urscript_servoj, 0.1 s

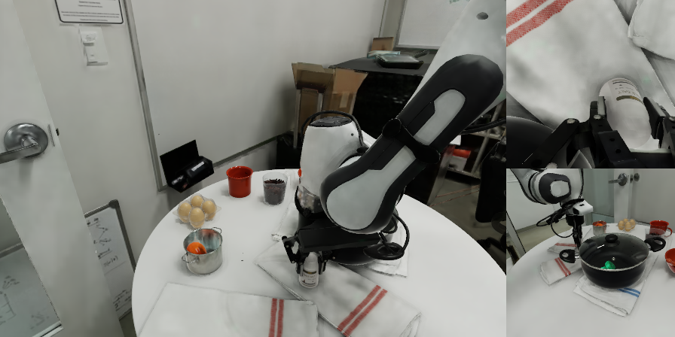R joints 8 54 -3 -100 7 153 46, 633 54 50, -1 1 -100, 72 69 0, 36. Camera 459 503 542, 52 -72 -46, -81 -59 0
servoj([0.1433, 0.9454, -0.0594, -1.7417, 0.1163, 2.6785, 0.8028])
rq_move(144)

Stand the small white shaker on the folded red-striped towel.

servoj([0.1548, 0.9673, -0.0704, -1.7170, 0.1052, 2.6836, 0.8370])
rq_move(254)
